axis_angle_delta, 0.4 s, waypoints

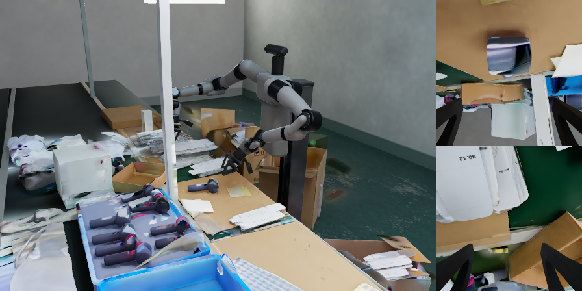R 455 -312 164, 12 13 -98, 2 99 13, 66. L 299 86 114, 66 -20 -73, 32 95 3, 88. Camera 928 1691 869, -33 -88 -34, -94 35 0

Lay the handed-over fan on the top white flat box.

right gripper: 6.6
left position: 0.7 -0.2 -4.1; rotation: -0.48 0.88 -0.03 1.9; gripper: 9.0
